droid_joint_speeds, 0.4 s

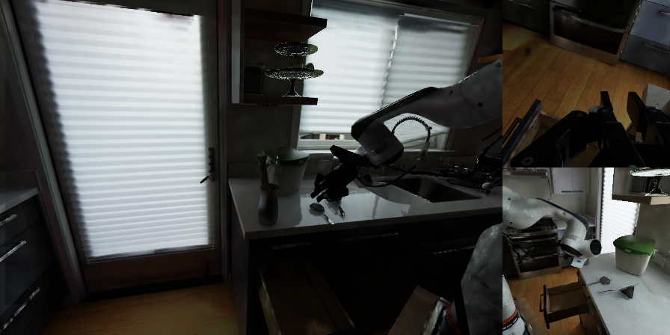R joints 0 -15 -24 -140 54 101 44, 436 33 175, 15 86 -49, 99 -10 14, 23. Camera 57 620 475, 76 -58 -29, -60 -80 3

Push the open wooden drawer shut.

[0.00, -0.27, 0.36, -0.16, -0.69, 0.13, 0.08, 0.74]
